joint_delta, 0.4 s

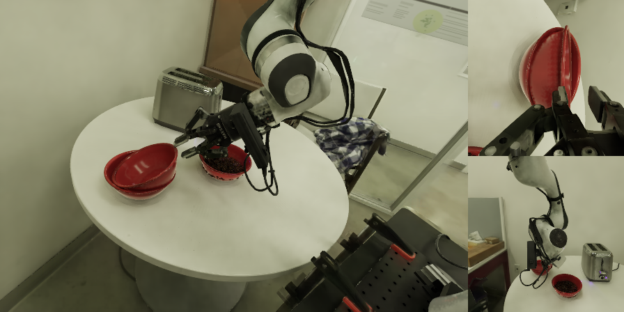R joints -4 33 12 -126 105 145 -59, 562 180 142, 37 69 -62, 39 49 78, 28. Camera 174 413 455, 57 -60 -56, -59 -78 23

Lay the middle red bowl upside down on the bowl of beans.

R445534501463636377293499
